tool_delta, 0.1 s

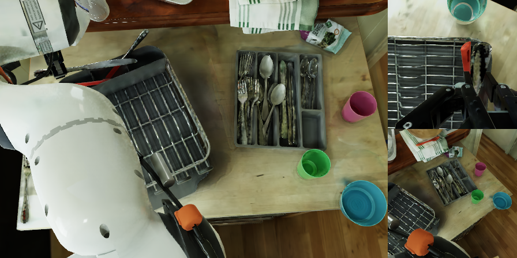R -305 734 375, -16 98 -9, -44 2 90, 19. Camera 1022, 0 95 30, 100 0 0

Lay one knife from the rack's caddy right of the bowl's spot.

R512446501508495483481
